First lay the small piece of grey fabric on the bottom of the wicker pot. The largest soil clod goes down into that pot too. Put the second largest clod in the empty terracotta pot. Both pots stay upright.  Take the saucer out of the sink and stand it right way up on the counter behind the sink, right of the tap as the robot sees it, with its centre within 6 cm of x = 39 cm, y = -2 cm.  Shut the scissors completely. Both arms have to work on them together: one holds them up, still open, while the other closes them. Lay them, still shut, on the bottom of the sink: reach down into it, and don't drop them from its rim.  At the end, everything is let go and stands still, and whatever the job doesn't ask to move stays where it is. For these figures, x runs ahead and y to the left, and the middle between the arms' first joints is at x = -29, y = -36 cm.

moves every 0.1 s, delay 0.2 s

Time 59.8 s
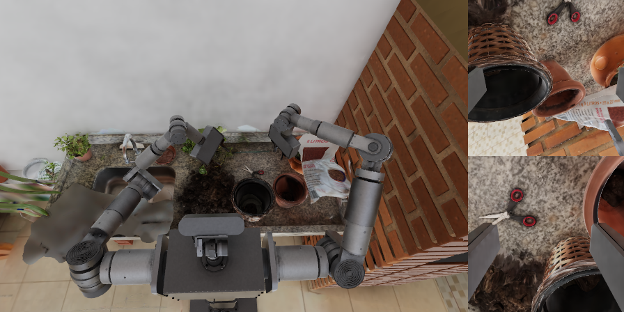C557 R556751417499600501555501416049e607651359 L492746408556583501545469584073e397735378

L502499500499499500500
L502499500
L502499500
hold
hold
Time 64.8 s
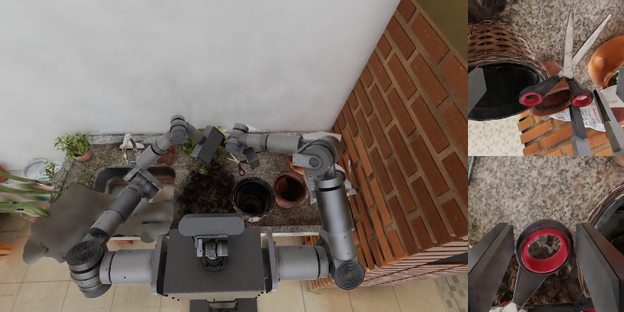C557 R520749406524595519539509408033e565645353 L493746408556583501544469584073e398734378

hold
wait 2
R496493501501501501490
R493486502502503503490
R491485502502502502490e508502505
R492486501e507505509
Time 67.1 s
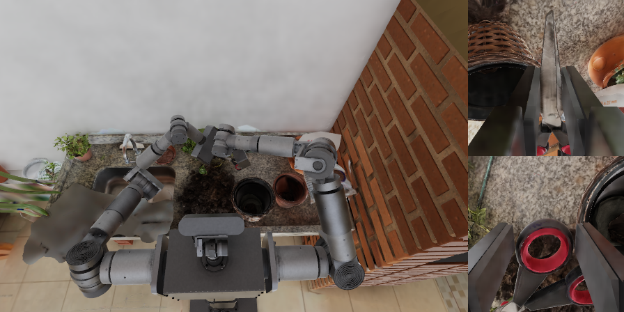C557 R513739405524594523538513408033e563645351 L493746409556583501544469584010e398734378

L500500500500500500490
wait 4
R501500501500500500514
R500500500500500501510
R500500500500500500505
hold
hold
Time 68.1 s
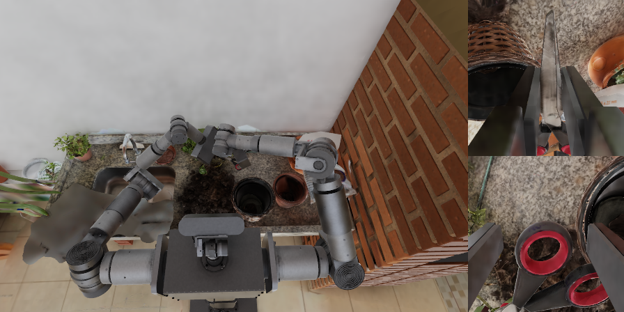C557 R513739405524594523538513408044e563645351 L493746409556583501544469584010e398734378

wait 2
R501484497
R501468495
R514467499
R528472503e533491498
R536473504e539492500
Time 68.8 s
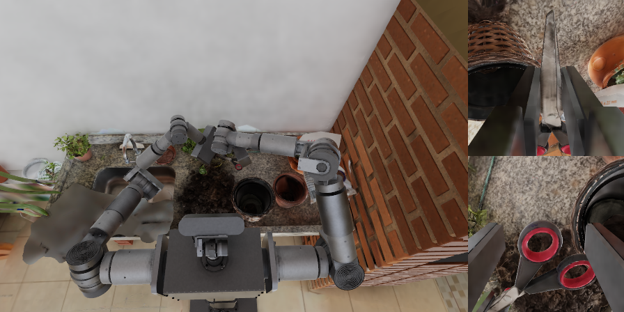C557 R515730403524594523539512409043e566642349 L493746409556583501544469584010e398734378

R534475503
R520485502
R505495501
hold
hold
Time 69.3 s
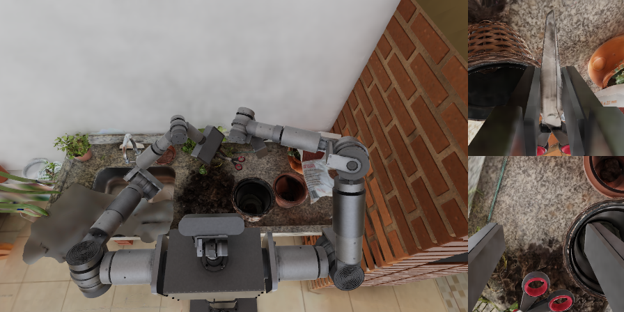C557 R528720405524594523538513408043e578639348 L493746409556583501544469584010e397735378

L492503503501500501490e495502500
L470512510506502505490e483505500
L440522518511505511490e468510499
L412530522513506516490e454513497
L393532521514507520490e443514493
L379531516514508524490e437513489
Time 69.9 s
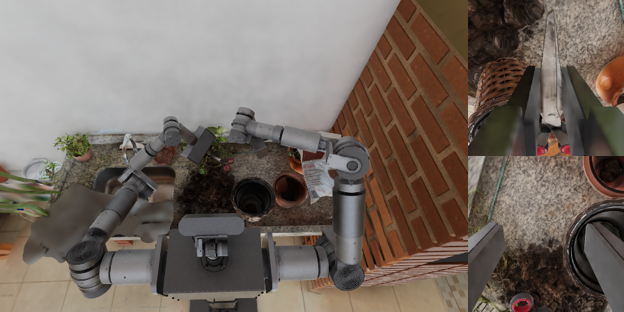C557 R528720405524594523538513408043e578639348 L470754414543590509555466576010e385738376

L373527508512509527490e435511485
L375520499509509527490e437508481
L382512491506508526490e441505478
L400505486503507523490e451502479
L425501486501504518490e463499483
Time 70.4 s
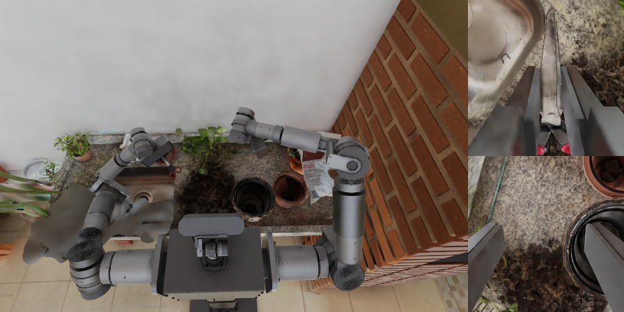C557 R528720405524594523538513408043e578639348 L406765414500597523581486557010e357743369

L455500490501502511490e478499489
L482500496500501504490e491500495
L496500499
hold
hold
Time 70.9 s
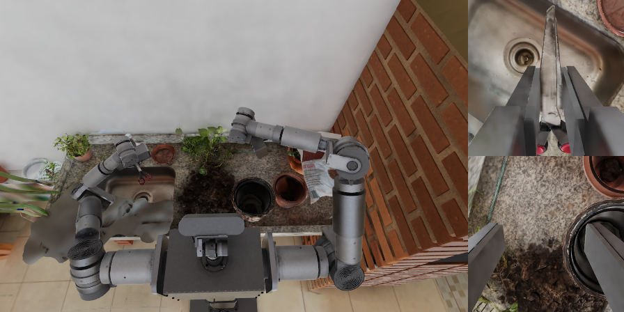C557 R528720405524594523538513408043e578639348 L385765409484596524585501553010e345744362

hold
L502505501499500500490e501502500
L508520503495502499490e502506499
L514540505490505497490e503512497
L517559506486507496490e504517495
L519574504484507495490e505520493
L517585499482507494490e506523492
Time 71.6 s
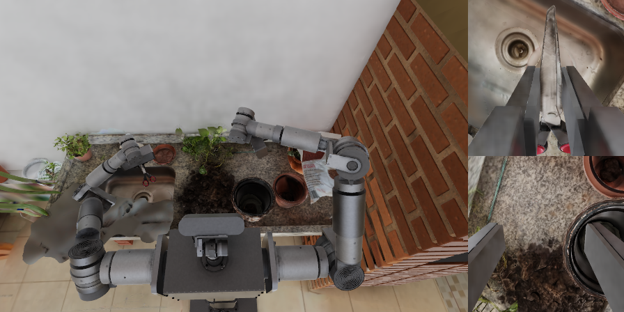C557 R528720405524594523538513408043e578639348 L390780412490599514588503547010e346748361

L514592495483506493490e506525490
L509595490485504494490e506525489
L503592484486503495490e506523489
L499584482489502495490e505521489
L495571482492501496490e504518490
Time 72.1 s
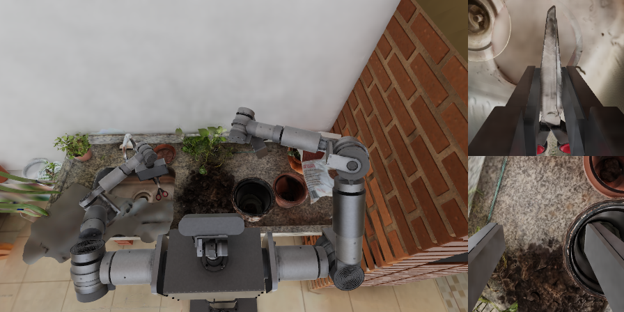C557 R528720405524594523538513408043e578639348 L397827410503599486593502535010e349759357

L494554484494501498490e504514492
L495533489496501499490e503508496
L499513495e501503498
L500502499
hold
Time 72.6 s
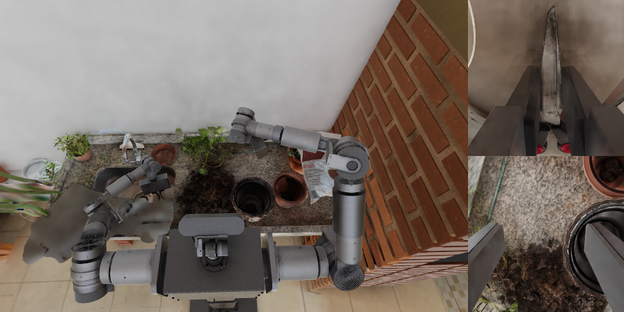C557 R528720405524594523538513408043e578639348 L395852404507597477594501533010e351765354

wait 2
L500502499
L500505499
L500506499
L500506499e506511494
L500504500500499500522e505510495
L502502499500499500522
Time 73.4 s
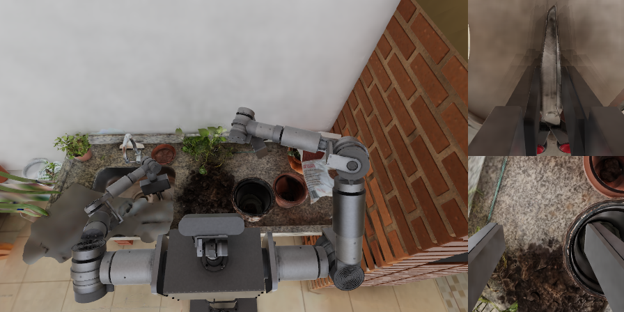C557 R528720405524594523538513408043e578639348 L395853404507597477594501533010e351766353

L500500500500500500510
hold
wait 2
L498478501504500501500
L496456503508500503500
L494448502513500504524
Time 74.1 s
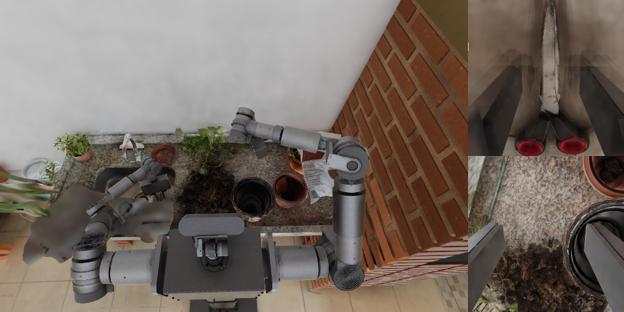C557 R528720405524594523538513408043e578639348 L396851403507597479594501534032e350767351

L496448499516501504524
L501448495511502502507e485495493
L506448493505501501500e497494503
L509450495503500501500
L512449497503501500500
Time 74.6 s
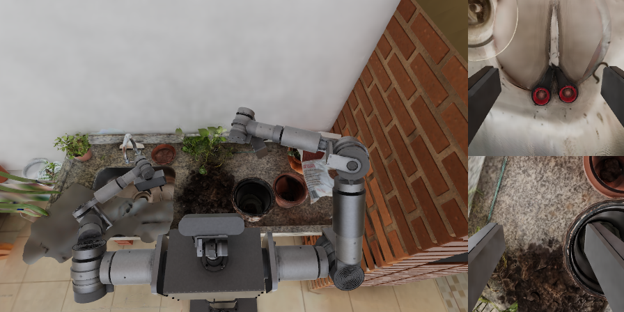C557 R528720405524594523538513408043e578639348 L394824402500600497594501534056e341763349

L507470500
L502491502
L500499500
hold
hold
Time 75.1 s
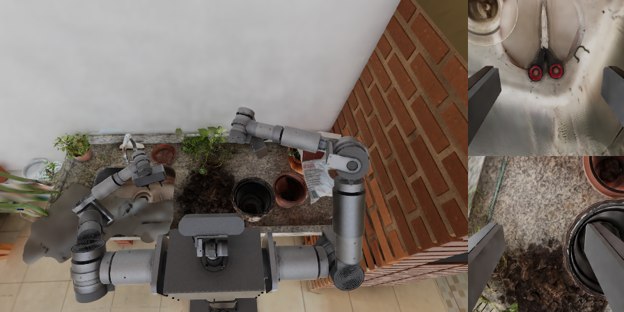C557 R528720405524594523538513408043e578639348 L398810401500600500594500533056e342759352

hold
hold
hold
hold
hold
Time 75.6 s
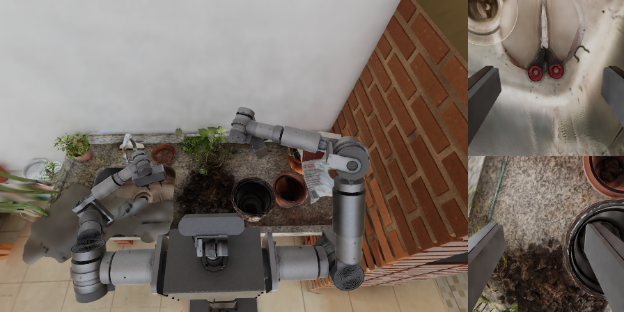C557 R528720405524594523538513408043e578639348 L398810401500600500594500533056e342759352

hold
hold
hold
hold
hold
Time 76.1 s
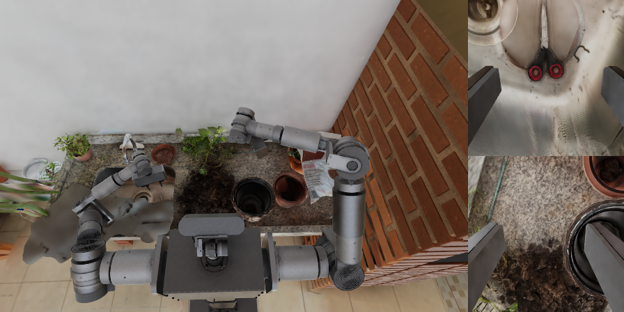C557 R528720405524594523538513408043e578639348 L398810401500600500594500533056e342759352

done
